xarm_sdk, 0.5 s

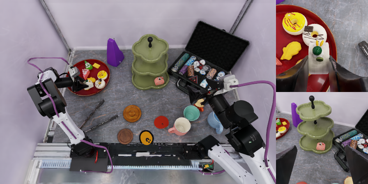R 200 -214 378, 93 37 4, 37 -93 -4, 87. L 379 361 101, 42 -81 -40, -89 -46 1, 30. Camera -163 5 954, 49 4 -87, 2 -100 -3
right.set_servo_cartesian([199.6, -213.7, 378.1, -43.2, -86.6, -114.8])
right.set_gripper_position(850)
left.set_servo_cartesian([379.0, 361.4, 100.8, 178.8, -66.1, -61.3])
left.set_gripper_position(296)

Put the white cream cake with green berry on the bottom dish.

right.set_servo_cartesian([199.6, -213.7, 378.3, -42.9, -86.5, -115.2])
left.set_servo_cartesian([375.0, 364.5, 110.0, 179.6, -66.3, -61.4])
left.set_gripper_position(182)
